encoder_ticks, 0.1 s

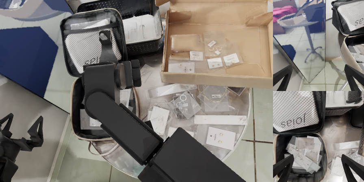R joints -64 15 73 -75 -62 -45 67, 587 -47 191, 42 10 -90, 20 -98 -2, 93. L joints -4 -5 2 104 4 1 -32, 443 239 117, 93 3 -38, 3 -100 -1, 99. Camera 378 -206 750, 28 16 -95, 14 -98 -13
1323,2215,2874,1193,1340,1542,2807,93,2004,1992,2067,3232,2097,2057,1680,99

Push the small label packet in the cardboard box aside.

1270,2252,2863,1239,1308,1583,2864,93,2004,1992,2067,3232,2097,2057,1680,99
